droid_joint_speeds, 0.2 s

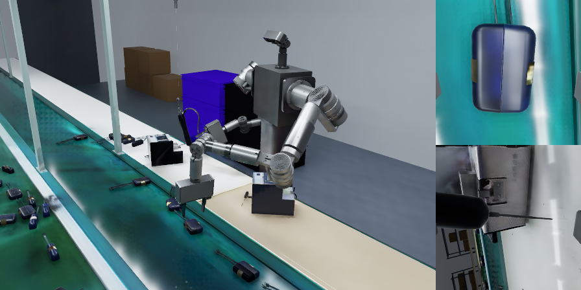R joints 48 -95 -65 -117 80 26 17, 295 -424 93, 93 0 -38, -38 2 -93, 80. L joints -138 -64 149 -84 -58 86 35, 563 329 73, 2 -18 -98, -99 -15 1, 80. Camera 946 1677 876, -32 -88 -34, -94 34 0

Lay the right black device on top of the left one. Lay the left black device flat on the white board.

[0.00, 0.00, 0.00, 0.00, 0.00, 0.00, 0.00, 0.00, -0.04, 0.03, 0.08, 0.08, -0.07, -0.12, 0.17, 0.00]
